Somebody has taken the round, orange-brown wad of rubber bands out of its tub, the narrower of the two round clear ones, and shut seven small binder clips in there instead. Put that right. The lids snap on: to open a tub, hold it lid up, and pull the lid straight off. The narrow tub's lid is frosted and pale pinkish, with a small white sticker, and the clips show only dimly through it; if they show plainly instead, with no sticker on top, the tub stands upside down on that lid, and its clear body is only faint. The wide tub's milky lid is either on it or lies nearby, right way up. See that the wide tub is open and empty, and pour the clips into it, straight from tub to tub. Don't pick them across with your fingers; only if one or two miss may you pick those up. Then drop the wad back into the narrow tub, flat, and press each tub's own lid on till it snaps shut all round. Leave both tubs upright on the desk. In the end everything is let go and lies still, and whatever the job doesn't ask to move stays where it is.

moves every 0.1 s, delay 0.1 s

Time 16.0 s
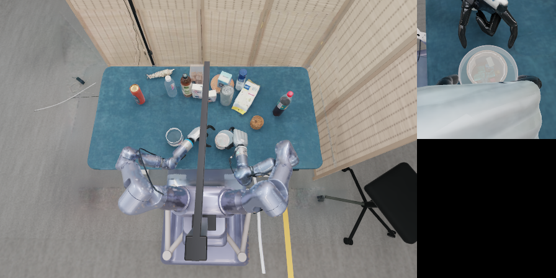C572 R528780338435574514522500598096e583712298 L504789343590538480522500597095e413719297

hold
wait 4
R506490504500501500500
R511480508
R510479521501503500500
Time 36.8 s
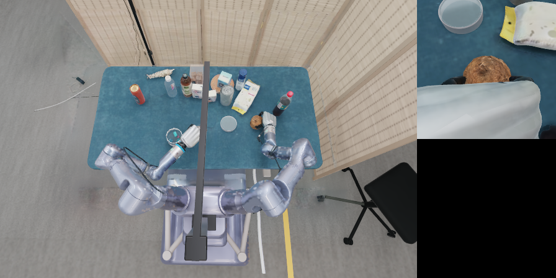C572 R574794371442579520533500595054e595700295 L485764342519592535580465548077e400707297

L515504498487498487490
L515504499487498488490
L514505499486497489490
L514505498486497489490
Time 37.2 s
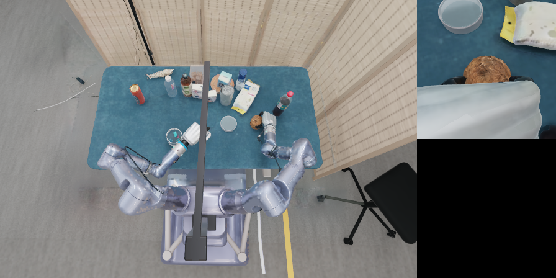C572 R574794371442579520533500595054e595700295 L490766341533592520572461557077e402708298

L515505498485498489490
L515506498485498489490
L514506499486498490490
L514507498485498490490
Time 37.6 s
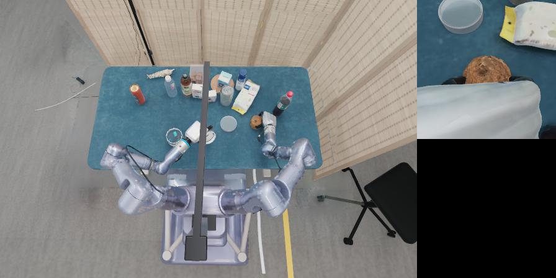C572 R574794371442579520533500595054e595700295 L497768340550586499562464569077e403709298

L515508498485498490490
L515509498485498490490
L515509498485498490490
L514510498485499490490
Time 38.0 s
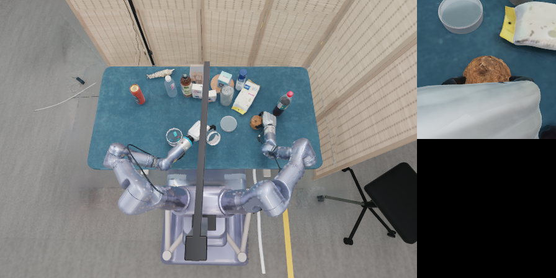C572 R574794371442579520533500595054e595700295 L502771340562577485555470578077e405710299

L515511498485499490490
L515512498485498491490
L514512497486499491490
L512511498488499492490
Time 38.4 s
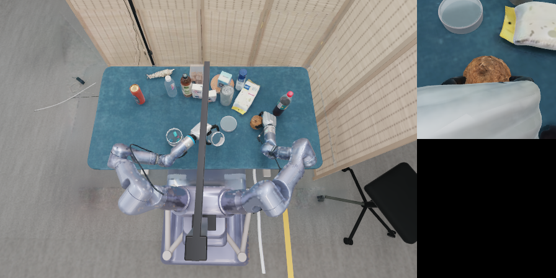C572 R574794371442579520533500595054e595700295 L508776340574561471549481585077e407713299

L509510498491499494490
L506505498495500497490
L504504498496500498490
L505504500495499497490
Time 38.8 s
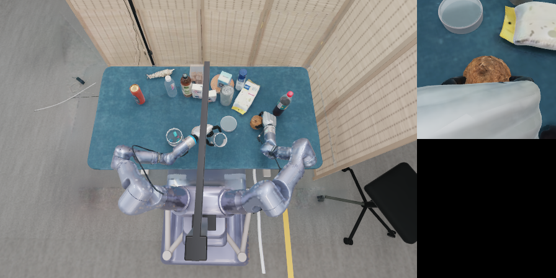C572 R574794371442579520533500595054e595700295 L510778339578554467547486587076e409715298

L506505499495500497490
L506505498496500496490
L505505498496500496490
L505505498495500497490
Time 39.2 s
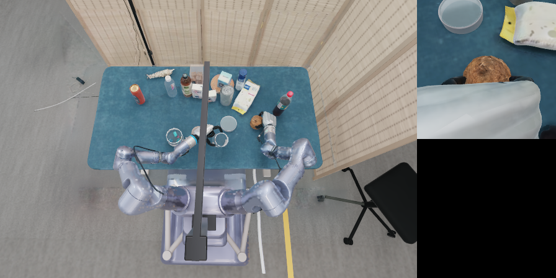C572 R574794371442579520533500595054e595700295 L512781339581547464546489588076e410717297

L503502500
L502500499
hold
hold
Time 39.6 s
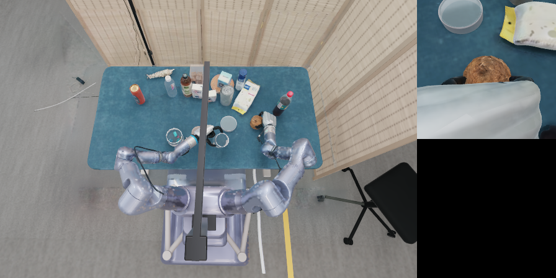C572 R574794371442579520533500595054e595700295 L513781339581545463545491589076e411719297

L506507499495499497490
L510514498490499493490
L508520497492500495490
L505524498497500498490
L503520498
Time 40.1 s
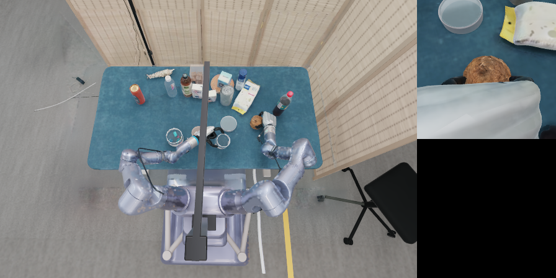C572 R574794371442579520533500595054e595700295 L516788340586533461542498591076e415722295

L502516497
L502511499e510501505
L502509499e509499506
L501506498500501501530
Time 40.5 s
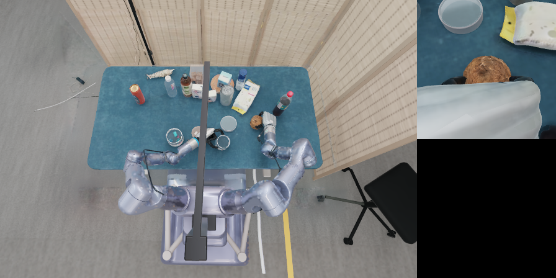C572 R574794371442579520533500595054e595700295 L516793339586533461542497591076e418724295

L500503497500501501530
L500501498500501500516
L500500499500500500505
L490495505
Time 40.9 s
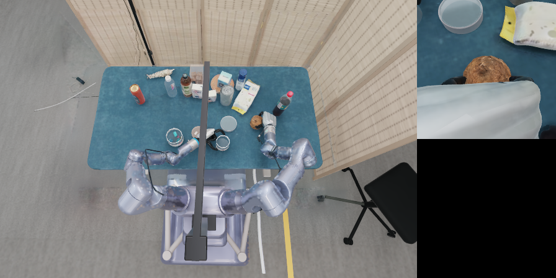C572 R574794371442579520533500595054e595699296 L516794339585534460543497590094e418723296

L482488509
R499489499 L475488513501501502500
R499478499500499500490 L475490511501502503500
R490476493501495500490 L474495513504503507500
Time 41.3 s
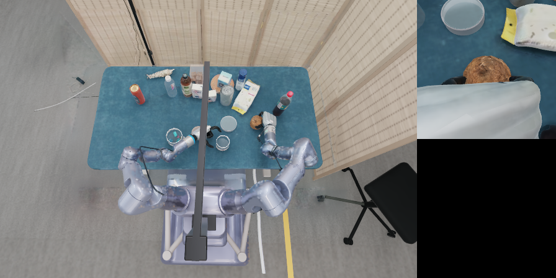C572 R574790370442579519532500595054e597696295 L508789343585535460544498590094e413718298

R481481485500490500490 L473498514507504511500
R474488478499488500490 L476500513507505511500
R476491478500488500490 L479500513506504510500e495480511
R477494479500489500490 L482501510506504510500
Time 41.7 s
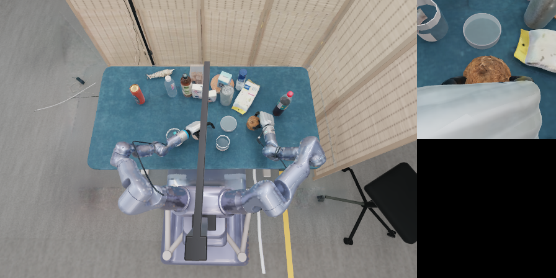C572 R564783363439579510516500599054e600690294 L498789348575551459550497587094e409711302

R478494480500489500490 L482500510505504510500
R475493479500488500490 L481501510506504511500
R477493480500489500490 L482502509506504509500
R477493480500489500490 L483501509505504509500
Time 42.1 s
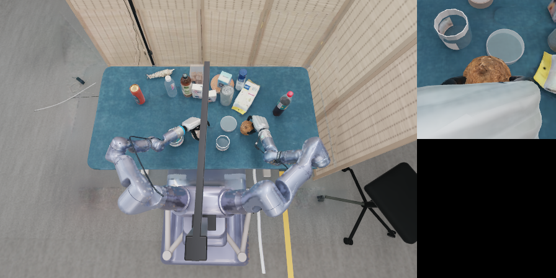C572 R554780355438579500500500600054e601687293 L490789352566564460554497584094e407704304

R478493480500489500490 L481502510506504511500
R478494481500489500490 L484500510504503508500
R488498488500494500490 L491500505502502505500
R490498490499495500490 L491502505503502505500
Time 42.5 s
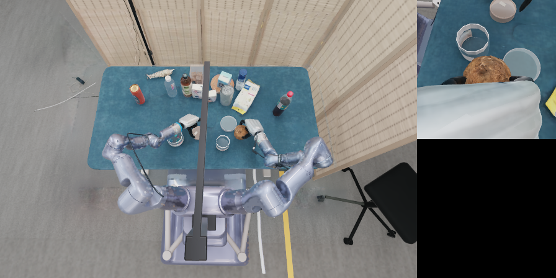C572 R546778348439579492486499599054e602685292 L484790356555574462559498581094e406701306

R489498490499495500490 L491501504502502504500
R488497490500494500490 L491501504503502505500
R491498492500495500490 L492501504503502505500
R493498493500496499490 L496500502
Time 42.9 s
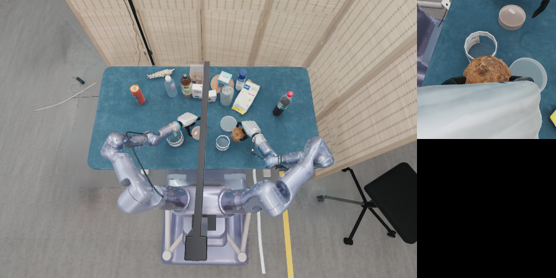C572 R542777345439579487479500598054e602684292 L481790358549579463561499580094e406699306

R494499494 L496500502501501502500
R494499495500498500490 L495502502501501503500
R495499496500498501490 L495501502501501503500
R494499495500497501490 L496501502501501502500
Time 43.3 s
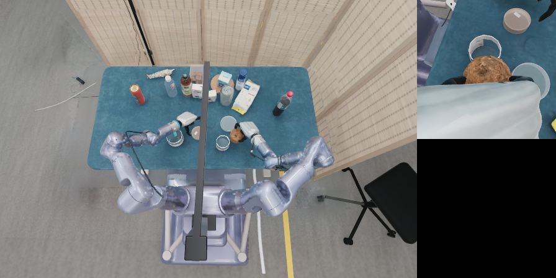C572 R540776343440579486476499597054e602684292 L479790359547581464562500579095e406698307

R495499495499497500490 L496501501501501502500
R498500496 L497501501
hold
hold
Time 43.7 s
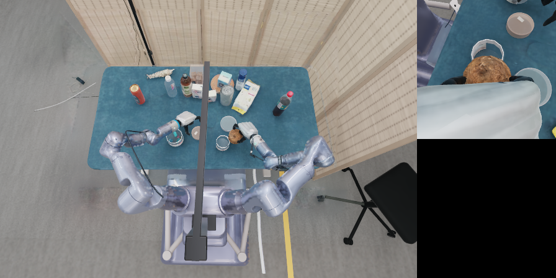C572 R538775342441579484474500596054e601684293 L478790359545582464562500578095e406698307

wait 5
R487501497 L505510496
R474501494 L509519492
R464500491 L511519489
R466500493 L509514492
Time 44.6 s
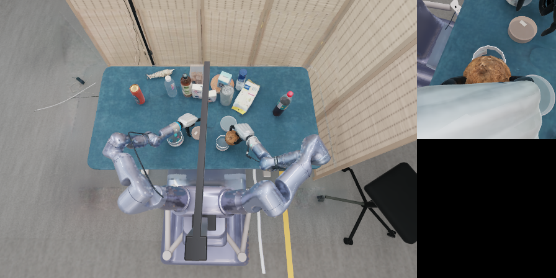C572 R530776339442579483473500596054e598687296 L481796357544582464563500578095e408701306

R473503494 L506509496
R478506496 L504507497
R489511498 L501504499500500500469
R496514501 L501502499500500500469
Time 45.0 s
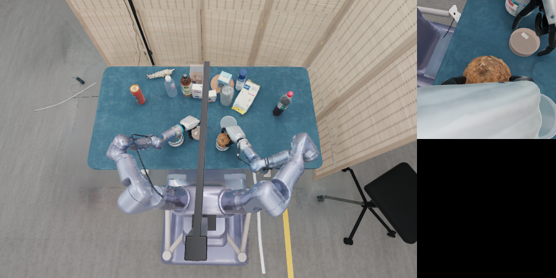C572 R521778337441579483473500596054e593694299 L483799355544582464563500578084e410704306

R501517501 L500500500500500500487
R499517499 L500500500500500500489
R500510499500500500540 L500500500500500500489
R500503500500500500540 L500500500500500500489
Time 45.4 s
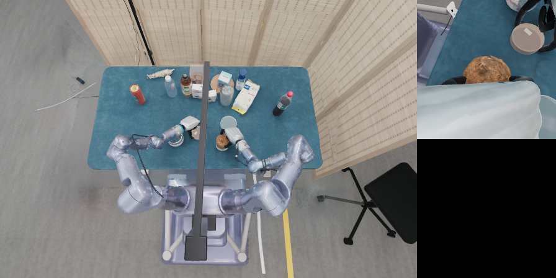C572 R521784337441579483473500596061e592698299 L482799356544582464563500578083e410705306

R500501501500500500533
R500501501500501500517
R506490502500501500509
R511480503
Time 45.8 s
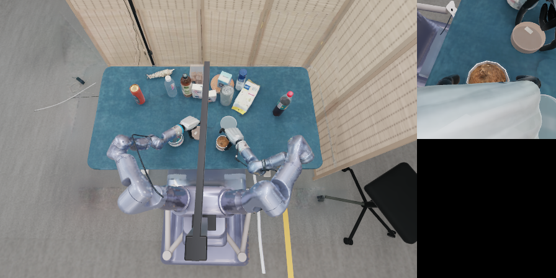C572 R522783337441579483474501596093e593696299 L482799356544582464563500578083e409704306

R515475511501502500500 L501487500
R515475515500504500500 L502473499
R516480523500508499500 L508465500500501498490
R516486527500510498500 L512465499500502499490
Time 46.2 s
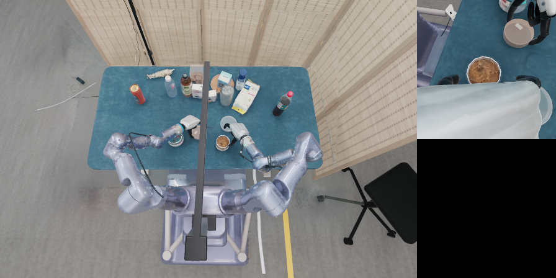C572 R528774343440579487480500598093e595688299 L484790355544582463564500577083e408698308

R514489526500509499500 L513469497
R513497526501509499500 L517471495499503499490
R514506527501510498500 L520473494499505499490
R514511526500510499500 L524473493500506500490
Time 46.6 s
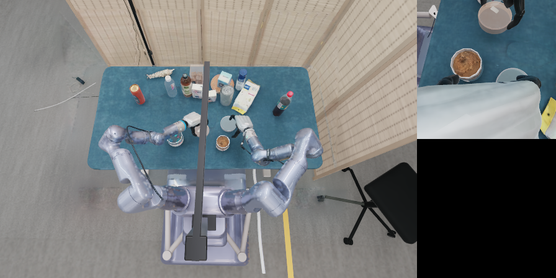C572 R534772354441581496494500600094e593685301 L491779353542582461568500573083e409688311

R508506516500506499500 L515483496501503500490
R506512513500505499500 L519492494500504500490
R507520516500506500500 L527496490499507500490
R510523517500506500500 L533494488500508499490
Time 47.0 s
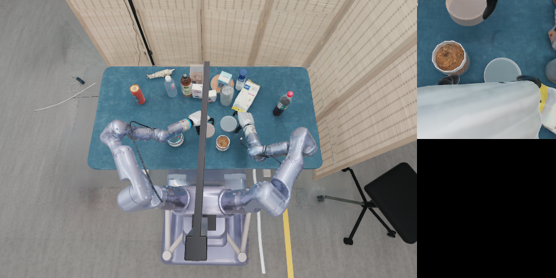C572 R538779362442581503504500600094e590689303 L501773349538582457575500567083e415683315

R506515510500504500500 L520497493500505500490
R504513507499503499500 L516503495500504500490
R503514507499503499500 L515507496500503500490
R503513507 L516508493500503499490
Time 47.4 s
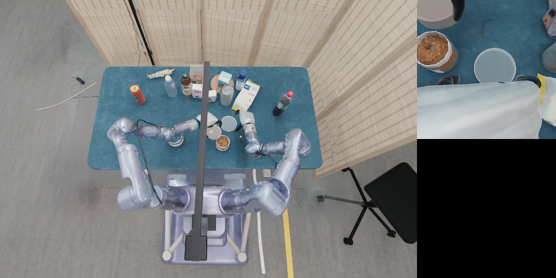C572 R540784366443582504508500600094e588694304 L507774347536582455578500563083e420684317

R502512505500502500500 L513506495500503500490
R502510504 L510505497
R501508502 L509503498500502499490
R502506502500501500500 L507503498
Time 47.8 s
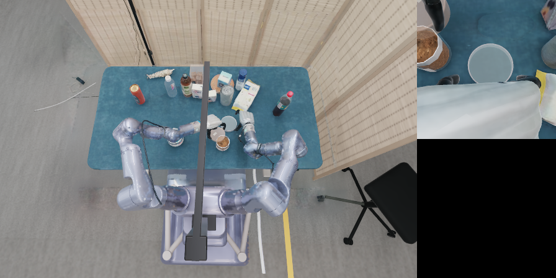C572 R541787368443582506510500600094e586697304 L512777346534582454580500560083e423687317

R502506502 L506503498500501500490
R502507502500502500500 L506503498
R502507502 L506503498500502500490
R501505501 L505503499
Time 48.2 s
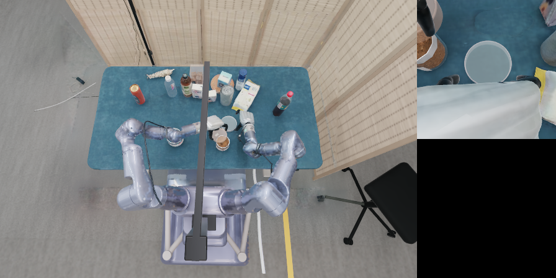C572 R541790368443582507511500599094e585699304 L514778345533582454581500558083e424688317

R502502501 L503501500
hold
hold
hold
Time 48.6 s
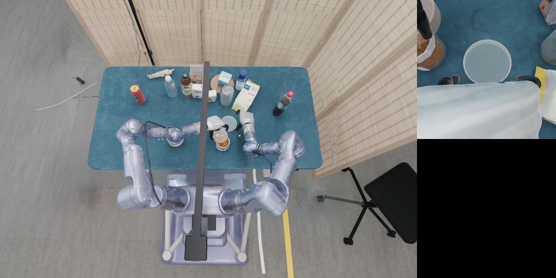C572 R542790369443582507512500599094e585699304 L515778345533582453582500558083e424691317

L506503489503500496490
L510507479507500492490
L507507481504500495490
L504506490502499497490
L503507495503499497490
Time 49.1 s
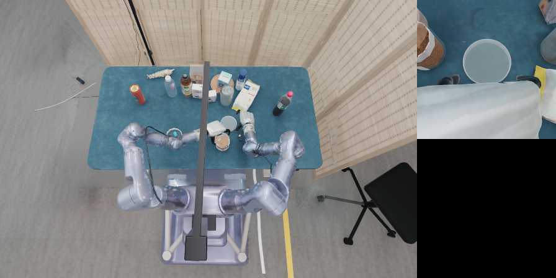C572 R542790369443582507512500599094e585700304 L518781339539583460581489557083e424697315

L501511494
L501509499
L503505504499500500490
L504503504
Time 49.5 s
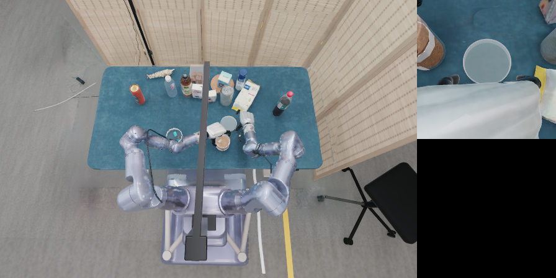C572 R542790369443582507512500599094e585700304 L519784338540582460581489557083e425699315

L502503502496500505490
L501505499492500508490
L500505499494500506490
L498507499497500503490
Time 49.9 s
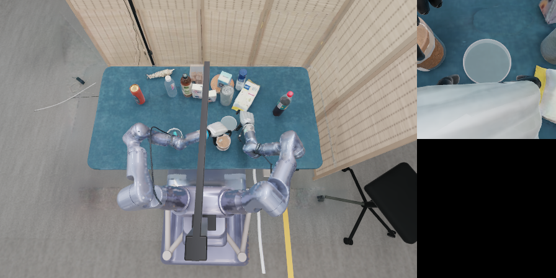C572 R542790369443582507512500599094e585700304 L520785339534582454582498558083e429697317

L498508499
L498508499
L498507498
L497508498
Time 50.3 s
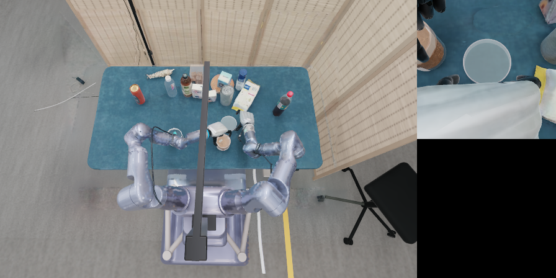C572 R542790369443582507512500599094e585700304 L520787339534582454582499558083e430697317

L497509498
L497508498
L496507497
L496507497
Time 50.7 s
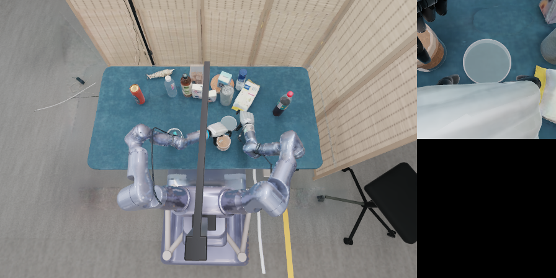C572 R542790369443582507512500599094e584701304 L520788339535582454581498558083e429699316

L496507497
L495507497
L495507497
L495507497
L495507497
L495507497
R493509500 L496503498
R487519501 L497500498
R485518501 L497501498499500502523
R489513502 L497502498500500501523
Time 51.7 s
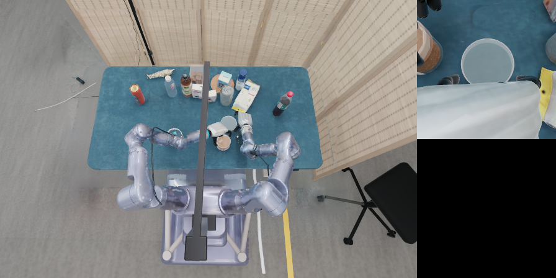C572 R538796369443582507512500599094e581704304 L520788339534582453581500558085e430698316

R493508502 L498502498500500500512
R494505500 L499500500500500500505
R496502501500500500478 L496490504
R498500501500500500478 L493479509
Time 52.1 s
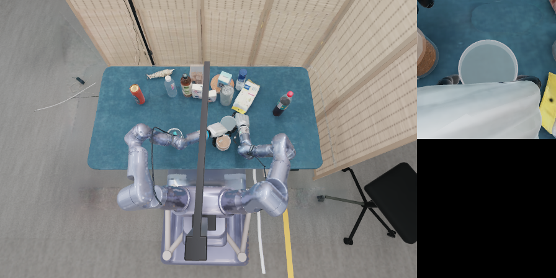C572 R536799369443582507512500599093e579707304 L518787339533582453582500558094e428696317

R499499501500500500488 L484477511500498500500
R499499501500500500488 L476480509500496500500
R499491501500499500488 L467487506500494500500
R498483500 L463493505500493500500
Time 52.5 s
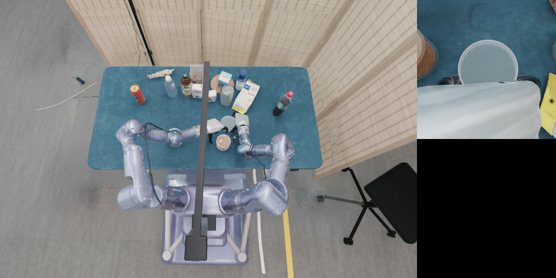C572 R536798369443582506512501599093e579706304 L510779342535582455579500561094e422689316

R499479501 L464496502500494500500
R492478500501499500490 L464495502501494500500
R484477498501497500490 L463494502500493500500
R481477497500496500490 L464495502500493501500
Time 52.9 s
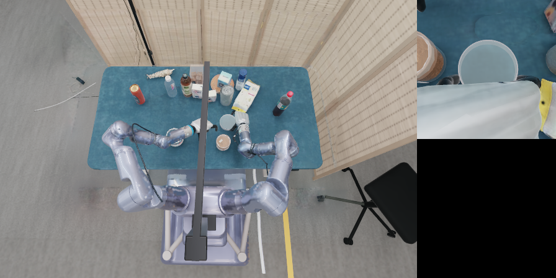C572 R532790368443582505509500600093e580701306 L496777342539582458573500568094e411685312

R479478497500495500490 L464495502500493501500
R474477497501494500490 L463495501500493500500
R472478495501494500490 L464495502501494500500
R472481495500494501490 L464495501501494500500
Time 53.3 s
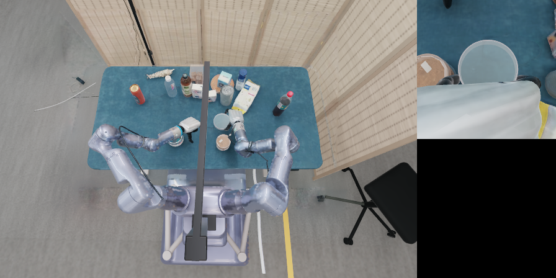C572 R521780366443582500500500600093e577695310 L480774343543582462566500575094e400681306

R470483495500493501490 L463495501500493500500
R470484494500493500490 L464495501500493500500
R468487493500493500490 L465494502500494500500
R467489494501492500490 L464494501501494500500
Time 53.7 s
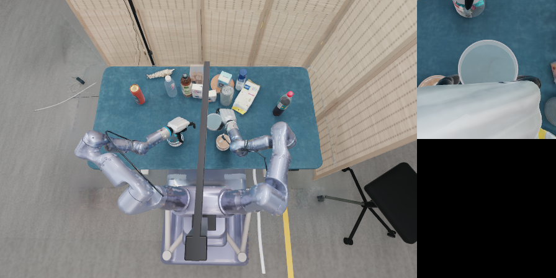C572 R511775363443582495491500600093e573691312 L468772343547581465559500580094e393678299

R467491493500492500490 L464495501501494501500
R466494491500492500490 L465495500500494501500
R464495491500492501490 L464494501500494501500
R465496492500492501490 L465495501501494501500
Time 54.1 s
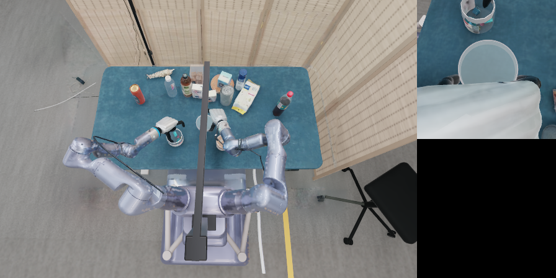C572 R497773360444582488480500598093e566690314 L453770343550581470552500585094e388674291

R466498494500492500490 L464495501501494501500
R465501493500492500490 L463494501501494500500
R466502492500493500490 L463495502501494501500
R466504492500492500490 L478498501500497502500
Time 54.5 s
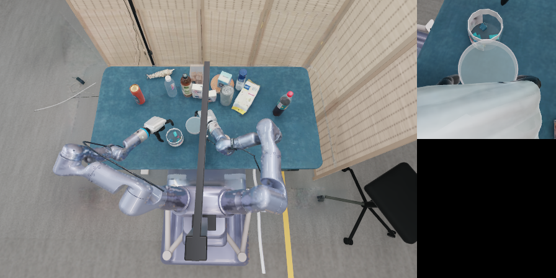C572 R483773357446582482469500595093e558691315 L439768343552581475544500590095e385670285

R466505493500492500490 L493500500
R469505493500493500490
R480503495500496500490
R484503496500496500490
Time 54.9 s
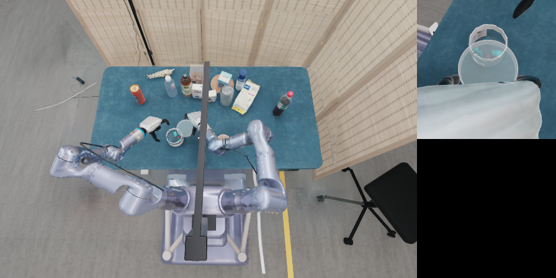C572 R471775354447582477461500592093e551693315 L437768343551582475543500590095e384669284

R484504497500496500490
R484504496500496500490
R487503497
R489501498500498500490
